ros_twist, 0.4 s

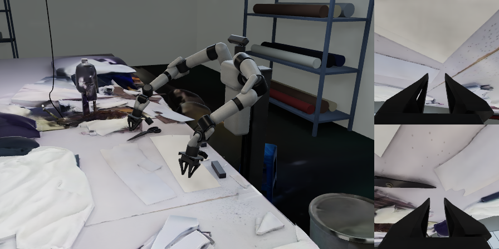R 565 -229 89, 32 -9 -94, 60 79 13, 31. L 445 400 79, 29 12 -95, -50 87 -5, 36. Camera 917 1699 822, -32 -88 -34, -94 34 0

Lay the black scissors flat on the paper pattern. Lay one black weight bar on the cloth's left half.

right_twist: {linear: {x: -0.025, y: -0.024, z: 0.001}, angular: {x: 0.17, y: 0.03, z: -0.48}}
right_gripper: {position: 0.036}
left_twist: {linear: {x: -0.110, y: -0.061, z: 0.001}, angular: {x: -0.21, y: 0.10, z: 0.45}}
left_gripper: {position: 0.043}
